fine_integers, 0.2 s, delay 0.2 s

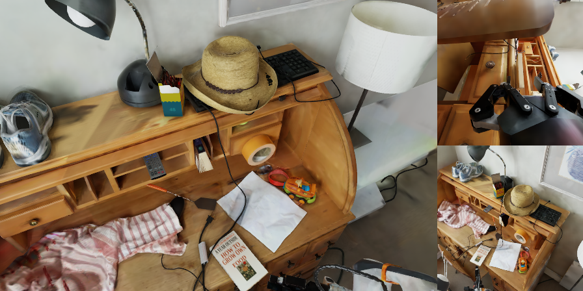R 356 -159 7, 56 83 1, 0 -1 100, 60. Camera 117 89 993, 64 -21 -74, -32 -95 -1
35586,-15943,676,5763,18749,18906,6023

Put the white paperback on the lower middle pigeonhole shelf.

35514,-15745,682,5753,18806,18922,5958
